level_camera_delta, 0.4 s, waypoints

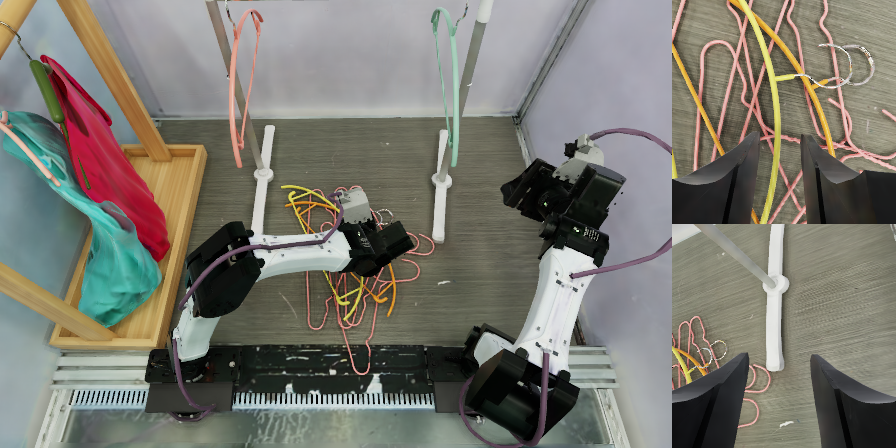R 356 683 461, -2 47 88, 93 34 -16, 49. L 41 855 448, -9 60 79, 97 -14 22, 32. Camera 941, -1 87 49, 100 1 0

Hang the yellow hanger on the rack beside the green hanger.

R500500500500500500501 L502550500500500500499
